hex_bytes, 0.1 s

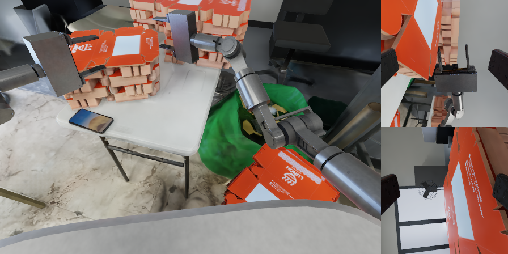R -121 320 750, -77 14 62, 12 99 -7, 94. L -315 317 584, 60 14 79, 9 -99 10, 94. Base. Head -6 50. Camera 564, 0 77 64, 100 0 0

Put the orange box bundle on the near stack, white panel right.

8127E285D7F77E37D900081B80581D7FF8137FA000800800800800800
